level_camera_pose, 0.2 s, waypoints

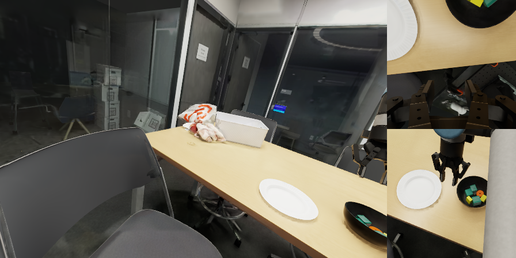R 611 197 416, -19 92 -33, 74 -8 -67, 38. Camera 442, 6 33 94, 98 -18 0
R653549354481592467574492433038

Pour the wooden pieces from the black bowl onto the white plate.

R666564371467580450570485430038
